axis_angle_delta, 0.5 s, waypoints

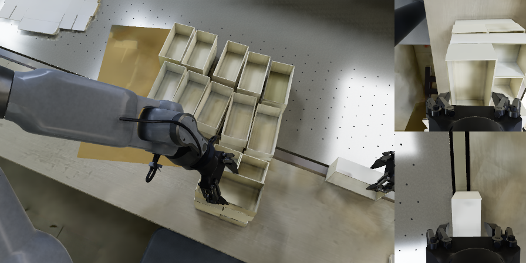R 562 -351 68, -2 14 -99, -100 2 2, 69. L 341 10 200, 2 -51 -86, 100 4 1, 80. Camera 115 7 967, 39 16 -90, 38 -92 0

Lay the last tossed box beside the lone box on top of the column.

right position: 0.1 0.0 -0.3; rotation: 0.12 -0.39 0.91 0.3; gripper: 5.7
left position: 0.0 0.0 0.0; rotation: 0.04 0.79 0.61 0.5; gripper: 8.9
